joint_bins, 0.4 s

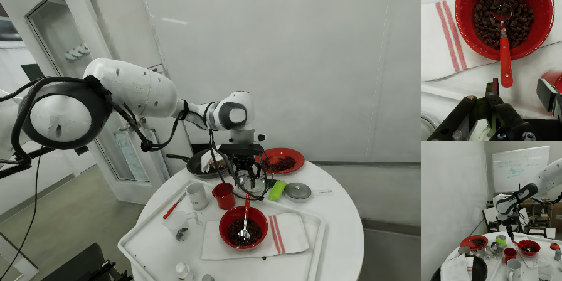R joints -5 56 -2 -66 -4 104 -27, 676 -106 131, -30 -9 -95, -38 93 3, 47. Camera 290 -461 566, 57 72 -39, 70 -68 -24

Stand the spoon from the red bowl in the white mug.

127 126 130 125 126 130 128 148
